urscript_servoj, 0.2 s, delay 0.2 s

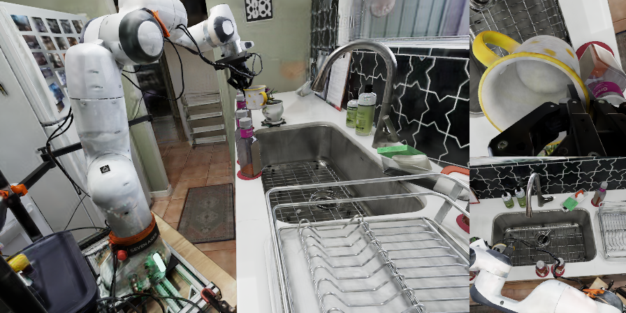R joints -16 10 30 -93 -15 109 -6, 642 100 467, 17 -12 -98, -37 91 -18, 9. Camera -119 -617 675, 60 67 -44, 70 -71 -13
servoj([-0.2720, 0.1697, 0.5265, -1.6151, -0.2536, 1.9080, -0.1067])
rq_move(229)

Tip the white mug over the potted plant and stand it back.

servoj([-0.2798, -0.0565, 0.5101, -2.1378, -0.1806, 2.2088, 0.1634])
rq_move(255)
